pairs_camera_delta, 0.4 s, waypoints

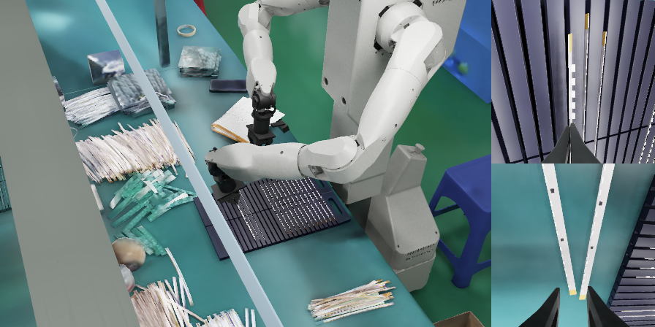R 47 -41 2219, -6 83 56, 43 53 -73, 22. L -33 128 2082, 27 62 74, 90 -44 4, 1. Camera 1556, 0 -73 -68

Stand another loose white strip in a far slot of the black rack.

R: position x=+5 y=+12 z=+21 rotation rx=+7.1 ry=-3.1 rz=-6.2 grip=+1 | L: position x=+5 y=+5 z=+1 rotation rx=-0.5 ry=-0.1 rz=-1.1 grip=-1
